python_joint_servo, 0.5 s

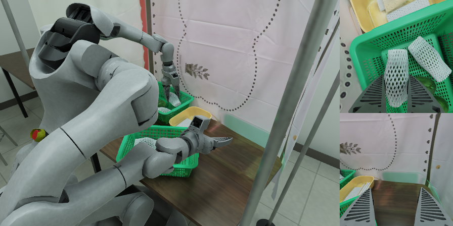R joints -128 4 8 -164 5 -18 7, 337 -256 221, 93 0 -37, 0 -100 -1, 119. L joints -46 33 124 -71 -20 7 -55, 627 197 82, 13 -5 -99, -90 41 -14, 62. Camera -302 -542 782, 64 52 -56, 63 -77 0
right.servo_j([-2.234, 0.069, 0.131, -2.863, 0.082, -0.308, 0.115])
right.gripper.move(0.119)
left.servo_j([-0.807, 0.580, 2.166, -1.232, -0.346, 0.130, -0.963])
left.gripper.move(0.062)

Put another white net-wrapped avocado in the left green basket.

left.servo_j([-0.679, 0.554, 2.101, -1.143, -0.285, 0.105, -0.938])
left.gripper.move(0.075)
